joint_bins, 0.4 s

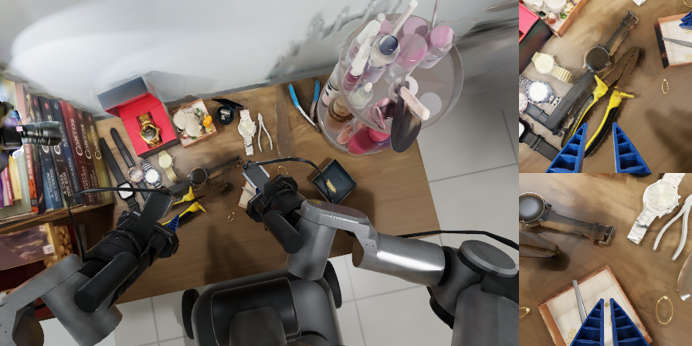R joints -22 -40 53 -118 -13 68 -52, 321 -69 38, 43 25 -87, 50 -87 0, 6. L joints -23 65 -47 -137 35 62 58, 294 138 113, 38 -32 -87, -64 -77 0, 25. Camera 261 -54 862, 11 -2 -99, -20 -98 0

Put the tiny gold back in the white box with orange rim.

129 130 130 134 130 122 128 0 128 128 128 128 128 128 128 61
